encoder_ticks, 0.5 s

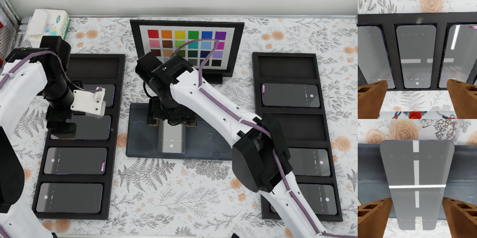R joints 43 147 137 -79 -1 43, 363 39 46, 0 3 -100, -1 -100 -3, 75. L joints -2 109 86 -67 -1 89, 357 296 92, -1 -1 -100, -100 0 1, 88. Camera -6 -3 863, 42 3 -91, 2 -100 -2
2539,3723,3609,1152,2041,2537,75,2028,3293,3027,1289,2039,3063,88

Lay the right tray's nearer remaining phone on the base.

2543,3725,3597,1165,2049,2552,63,2028,3293,3027,1289,2039,3063,88
